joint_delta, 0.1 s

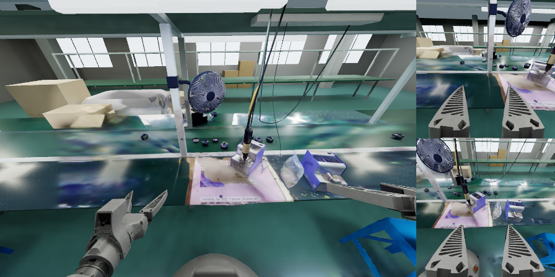R joints -127 -12 136 -168 142 -62 -8, 247 -335 357, 77 -1 -64, -1 -100 0, 119. L joints 127 -3 -7 -164 -5 17 -5, 349 257 191, 94 0 -35, 1 -100 1, 119. Base. Camera 48 25 629, 85 1 -53, 0 -100 -1

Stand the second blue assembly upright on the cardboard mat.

L500500500500500500500499 B509500489
